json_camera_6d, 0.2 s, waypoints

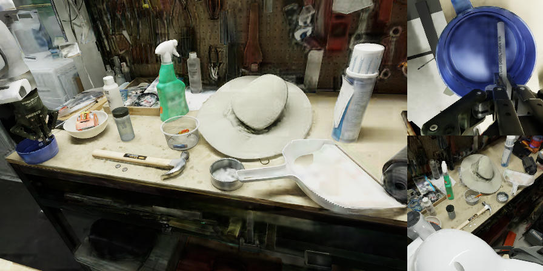R -479 19 742, 6 82 57, 51 -52 69, 8. Camera 441, -8 -83 -56
{"arm": {"position": [-0.479, 0.019, 0.742], "rotation": [-0.859, -0.252, 0.446, 0.509, -0.519, 0.687], "gripper": 0.008}}

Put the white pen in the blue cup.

{"arm": {"position": [-0.484, 0.026, 0.740], "rotation": [-0.862, -0.249, 0.442, 0.504, -0.520, 0.690], "gripper": 0.000}}
